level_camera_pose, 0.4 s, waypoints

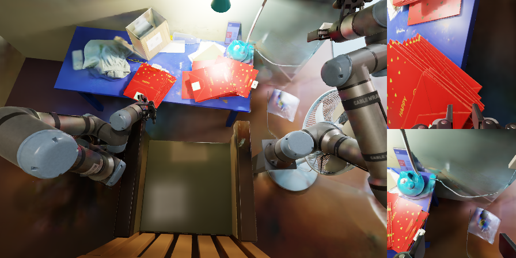R 492 676 591, -3 87 49, 100 0 5, 88. L -238 1025 470, 18 79 59, 10 58 -81, 26. Camera 1108, 0 95 31, 100 0 0
R623669398497587549600500505088 L440756368518579559510558419026

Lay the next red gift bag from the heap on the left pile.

L453750368526581552489556418044
